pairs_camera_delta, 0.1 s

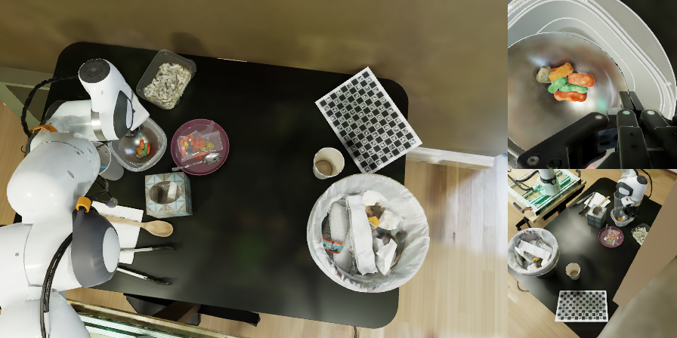R -354 -134 1167, 0 24 97, 0 -97 24, 3. Camera 1188, 0 -22 -98

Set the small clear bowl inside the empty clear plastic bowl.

position x=-3 y=-4 z=+10 rotation rx=+1.4 ry=+0.7 rz=+0.9 grip=-3
